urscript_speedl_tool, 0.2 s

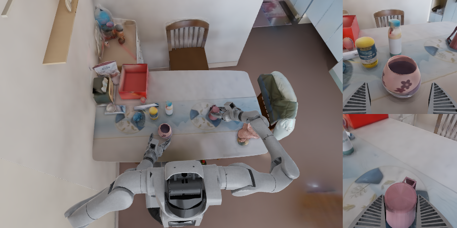R 314 1245 678, -48 70 53, 74 -1 68, 61. L -76 1229 474, 25 53 81, 95 0 -30, 118. Camera 1322, -1 88 47, 100 1 0

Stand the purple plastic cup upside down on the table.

speedl(in_tool([0.010, 0.003, -0.002, 0.00, 0.00, 0.00]), a=5) # right
rq_move(213) # right
speedl(in_tool([0.000, 0.000, 0.000, 0.00, 0.00, 0.00]), a=5) # left
rq_move(0) # left
